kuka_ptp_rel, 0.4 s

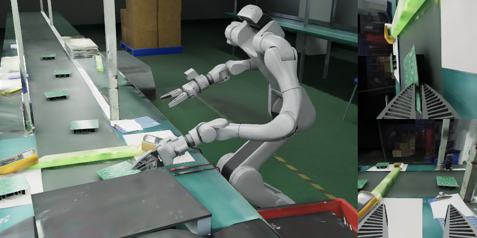R joints -127 2 8 -162 6 -17 5, 337 -259 167, 93 0 -38, -1 -100 -2, 119. L joints 51 37 40 -112 60 40 -18, 619 156 30, 92 -8 -39, -39 4 -92, 9. Camera 997 1676 819, -33 -88 -34, -94 35 0

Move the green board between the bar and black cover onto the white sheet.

L: PTP_REL {A1 1.25, A2 0.01, A3 -0.18, A4 -0.87, A5 0.43, A6 0.14, A7 2.90}
L: GRIP(0.0)
